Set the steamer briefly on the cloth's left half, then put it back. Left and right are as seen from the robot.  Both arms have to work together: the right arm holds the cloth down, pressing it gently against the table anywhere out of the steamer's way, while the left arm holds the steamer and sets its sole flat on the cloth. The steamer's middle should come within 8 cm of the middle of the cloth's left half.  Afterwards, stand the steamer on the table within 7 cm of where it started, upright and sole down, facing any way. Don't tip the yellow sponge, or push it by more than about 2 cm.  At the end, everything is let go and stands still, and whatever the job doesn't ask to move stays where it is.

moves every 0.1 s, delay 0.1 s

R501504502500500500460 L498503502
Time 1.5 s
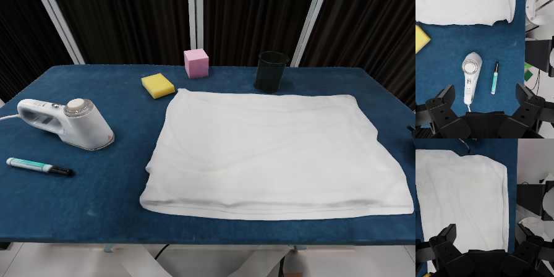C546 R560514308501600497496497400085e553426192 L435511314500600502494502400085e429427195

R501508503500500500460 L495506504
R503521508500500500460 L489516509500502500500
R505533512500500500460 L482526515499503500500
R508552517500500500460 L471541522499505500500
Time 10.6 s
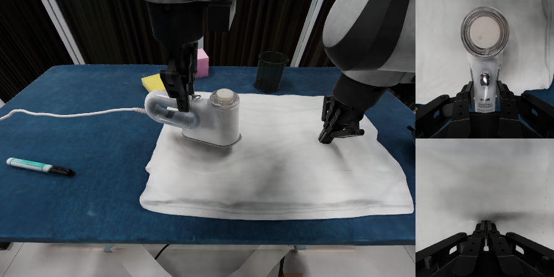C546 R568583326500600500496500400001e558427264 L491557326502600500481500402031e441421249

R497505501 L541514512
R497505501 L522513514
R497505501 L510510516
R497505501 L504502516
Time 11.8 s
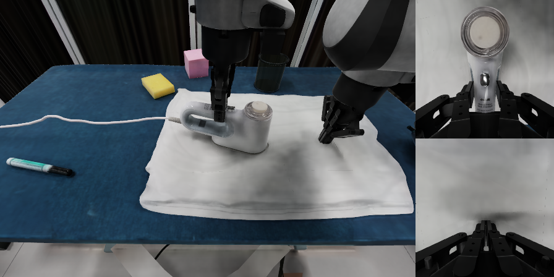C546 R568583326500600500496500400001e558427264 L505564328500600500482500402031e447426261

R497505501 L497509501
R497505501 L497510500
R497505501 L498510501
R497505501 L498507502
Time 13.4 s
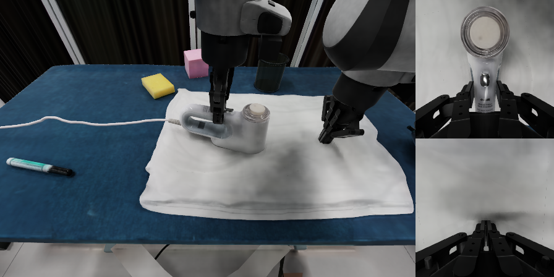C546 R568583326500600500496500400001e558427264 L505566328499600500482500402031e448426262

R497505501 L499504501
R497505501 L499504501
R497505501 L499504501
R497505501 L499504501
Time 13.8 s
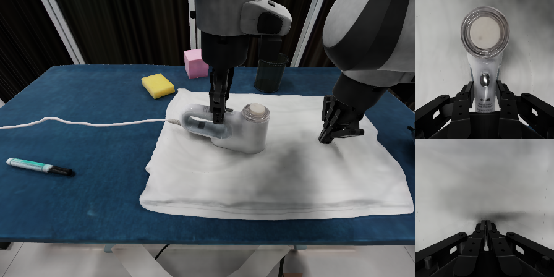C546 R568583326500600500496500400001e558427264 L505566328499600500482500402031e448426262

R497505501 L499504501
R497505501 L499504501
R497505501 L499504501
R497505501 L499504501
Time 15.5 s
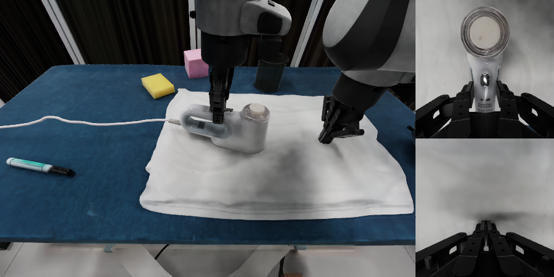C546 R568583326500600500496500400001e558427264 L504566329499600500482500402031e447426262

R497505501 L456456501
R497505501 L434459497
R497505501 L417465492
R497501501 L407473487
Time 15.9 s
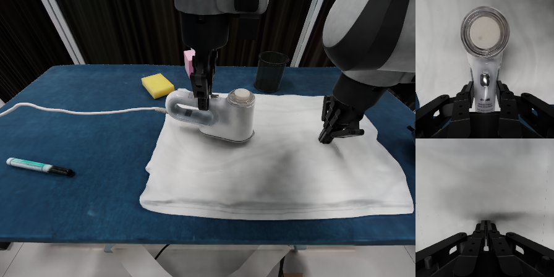C546 R568583326500600500496500400001e558427264 L494560334500600501484501401031e443424258

R497497501 L405479484
R497485501 L408482483
R497474501 L412483484499502498490
R497458501500500500540 L416483485499502498490
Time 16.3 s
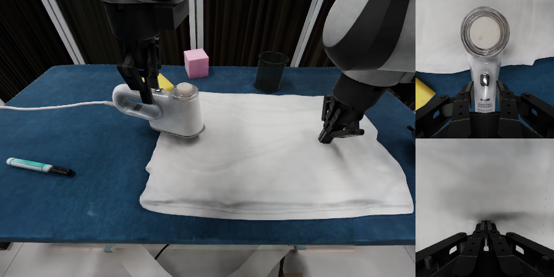C546 R568583326500600500496500400001e558427263 L465558334498600500484500401031e436421250

R497443499499500500540 L418483487500503497490
R497433496499500500540 L420484489500503497490
R498428493500500500540 L420486490500503497490
R498432490500500499540 L426492491501503497490
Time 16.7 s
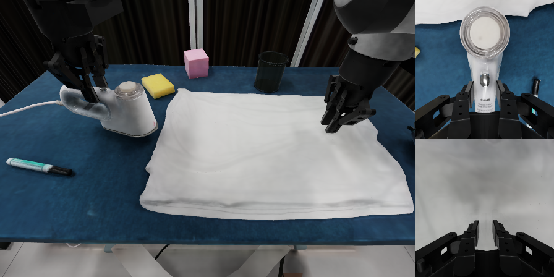C546 R567572329499600500496500400025e558423255 L438558334498600499485499401031e431420246

R499439488500500499540 L432497492501503498490
R500453487499501499540 L451507492501504498490
R501465486499501498539 L467515493500504499490
R502478486498501498531 L486517494500504499490
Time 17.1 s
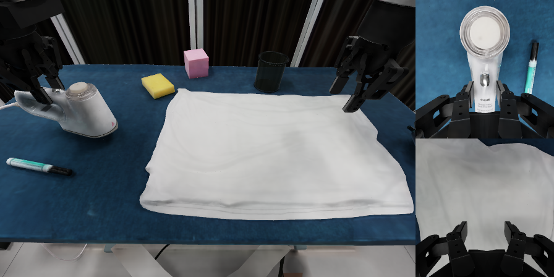C546 R567557330498600502497502400058e557419240 L416559334499600500486500401031e427420247

R502486487498501498522 L498516495499504499490
R503491487498502498514 L504508496499504498490
R503493488498502498506 L505500497500504498490
R503493488498502498500 L505494498500504498490
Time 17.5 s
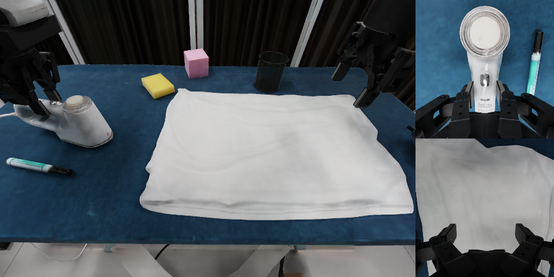C546 R566554329498600502498502400085e556419237 L413566333498600500485499401031e426421252

R503493488 L505491498500503498490
R502492490 L506492498500503498490
R502493492 L506495498500503498490
R501496494 L506497498500502498490
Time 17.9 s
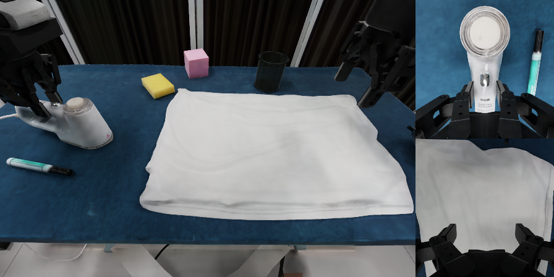C546 R567553328500600500496500400085e556419236 L413566333498600500484499401031e426421253

R500499496 L506499498
R499501498 L506501498
R499502500 L506503498
R499502501 L506503498
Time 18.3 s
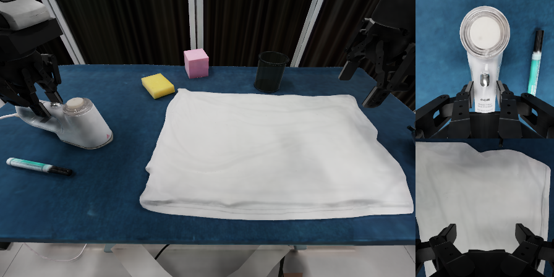C546 R567552326500600500496500400085e556418233 L413566333498600500483499401031e426421253

R499501502 L506503497
R499501502 L506502497
R499501502 L506502497
R499501502 L506502497
R499501502 L506502497
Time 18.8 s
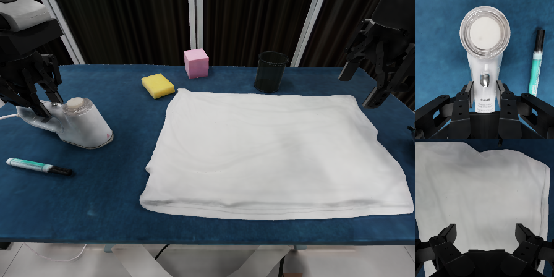C546 R567552326500600500496500400085e556418233 L413566333498600500483500401031e426421254

R499501502 L506502497
R499501502 L505502497
R499501502 L505502497
R500501502 L505502497
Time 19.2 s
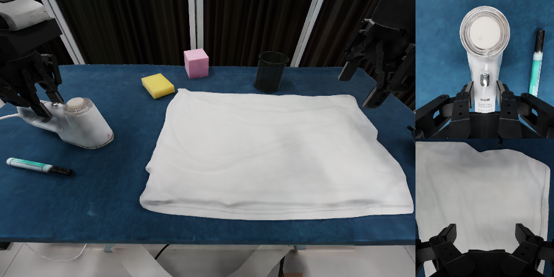C546 R567552326500600500496500400085e556418233 L413567333499600500483500402031e426421254

R500501502 L505502497
R501501502 L504502497
R501501502 L504502496
R501501502 L503502496
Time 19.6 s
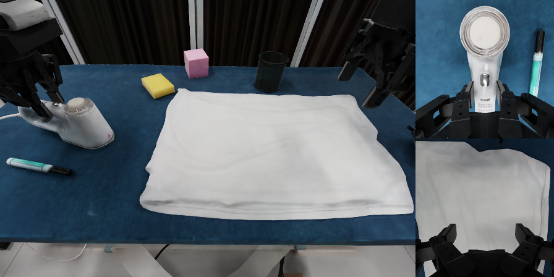C546 R567552326500600500496500400085e556418233 L413567333500600500482500402031e426421254

R501501502 L503502496
L503502496
L503502496
L503502496
L503502496
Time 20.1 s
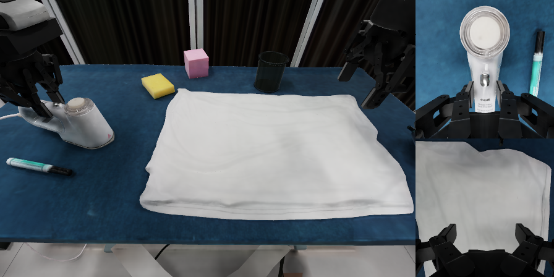C546 R567552326500600500496500400085e556418233 L413567333500600500482500402031e426421254

L503502496
L503502496
L503502496499500500540
L503502496499500500540
L502502496499500500540
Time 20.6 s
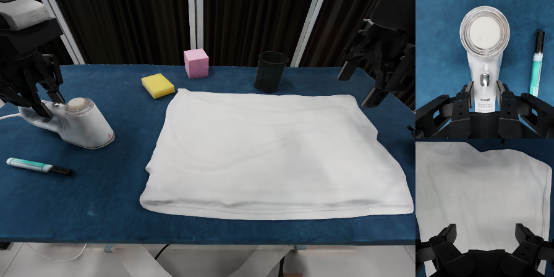C546 R567552326500600500496500400085e556418234 L414567333500600500482500402035e427421254

L498500500500499500540
L494497504501498500536
L492496505502498500527
L492496505501499501518
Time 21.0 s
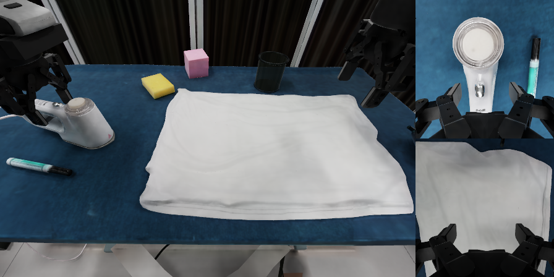C546 R567552326500600500496500400085e556418234 L416568331501600499481499402072e427421254

L493496505501499501509
L494497503
L496498501
L498499500
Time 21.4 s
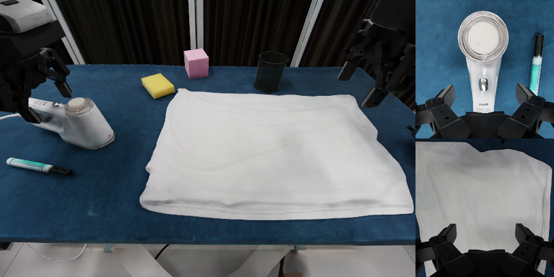C546 R567552326500600500496500400085e556418234 L414567332500600500483500402085e427421254

hold
hold
hold
hold
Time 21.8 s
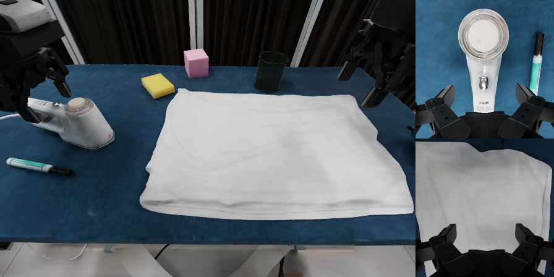C546 R567552326500600500496500400085e556418234 L414567333500600500482500402085e427421254

L500496499
L500492499
L500480499
L500468498
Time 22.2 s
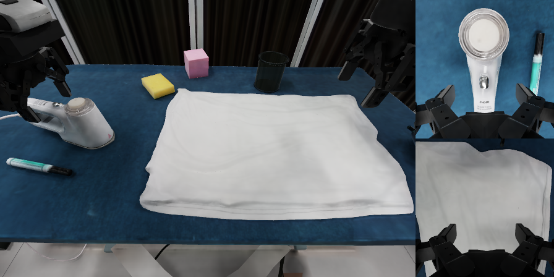C546 R567552326500600500496500400085e556418234 L414567333499600500482500402085e427421253

L500453497
L500442497
L501441496
L501445495
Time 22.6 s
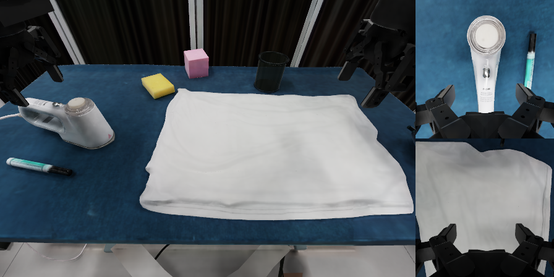C546 R567552326500600500496500400085e556418234 L414556334499600500482500402085e427419244

L502459493
L502472493
L502485493
L502494494
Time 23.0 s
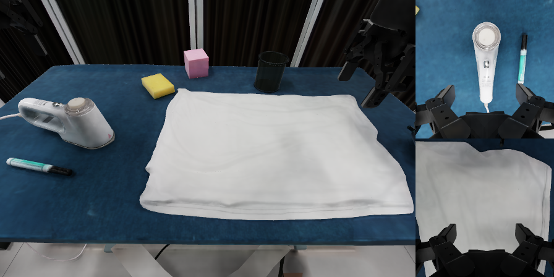C546 R567552326500600500496500400085e556418234 L413543334499600501482501402085e427418233

L502498495
L502500496
L502500496
L502500496
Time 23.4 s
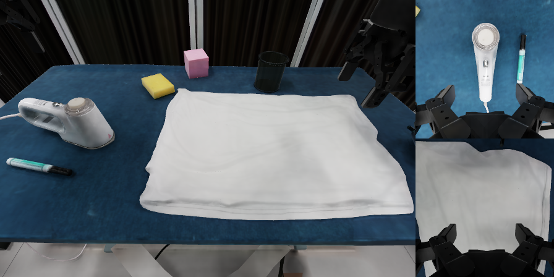C546 R567552326500600500496500400085e556418234 L413542333499600501482501402085e427418232

L502499497
L502499498
L502499499
L502498500
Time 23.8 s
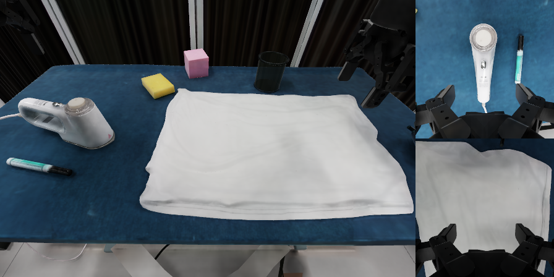C546 R567552326500600500496500400085e556418234 L413542332500600500482500402085e427418232

L502499500
L502499500
hold
hold
hold
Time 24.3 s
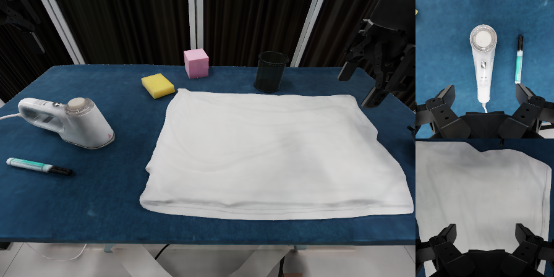C546 R567552326500600500496500400085e556418234 L414542332499600500482500402085e427418231

hold
hold
hold
hold
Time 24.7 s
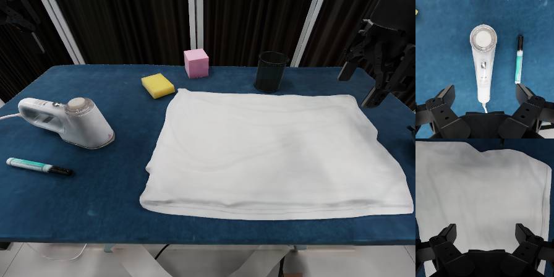C546 R567552326500600500496500400085e556418234 L414542332499600500482500402085e427418231

hold
hold
hold
hold
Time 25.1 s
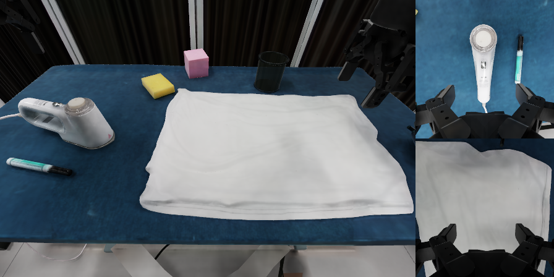C546 R567552326500600500496500400085e556418234 L414542332499600500482500402085e427418231

hold
hold
hold
hold
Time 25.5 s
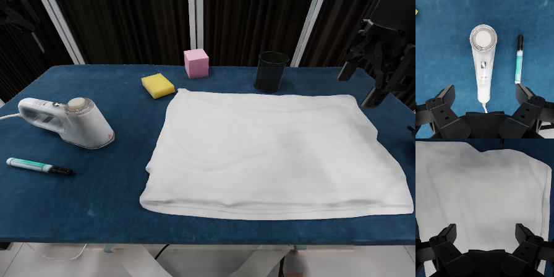C546 R567552326500600500496500400085e556418234 L414542332499600500482500402085e427418231

done
